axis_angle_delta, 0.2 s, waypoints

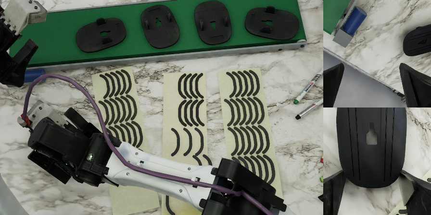R 240 293 23, 41 57 -71, 82 -57 1, 79. L 383 406 159, 16 -18 -97, -71 -70 1, 87. Camera 4 0 852, 38 10 -92, 4 -99 -9

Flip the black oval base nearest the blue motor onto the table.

right position: 0.2 -0.1 0.1; rotation: -0.15 -0.93 0.33 0.2; gripper: 6.1
left position: -0.1 -0.1 0.1; rotation: -0.96 -0.28 -0.04 0.1; gripper: 8.7
